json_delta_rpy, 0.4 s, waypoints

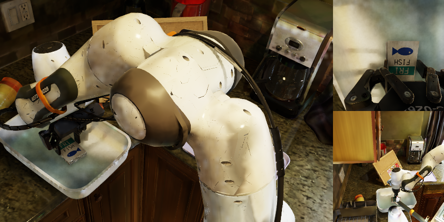R 427 404 38, -3 -2 -100, -69 72 1, 61. Camera -255 192 837, 73 -8 -68, -4 -100 8

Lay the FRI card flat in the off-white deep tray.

{"arm": {"position": {"x": 5.5, "y": 0.3, "z": -3.9}, "rotation": {"roll": -0.4, "pitch": -0.6, "yaw": -0.6}, "grip": 0.25}}
